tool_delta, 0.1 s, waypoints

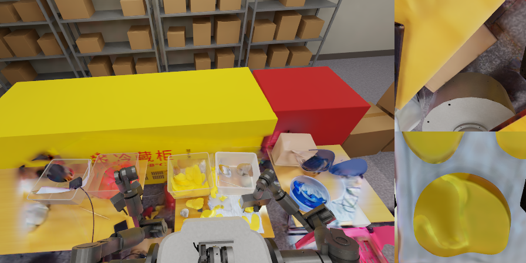R 307 1228 508, -1 100 1, -99 -1 -13, 94. L -413 1133 489, 0 100 -6, 71 4 71, 94. Camera 1266, -2 71 70, 100 3 0

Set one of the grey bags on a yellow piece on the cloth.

R489499426497495544501 L500500500500500500500
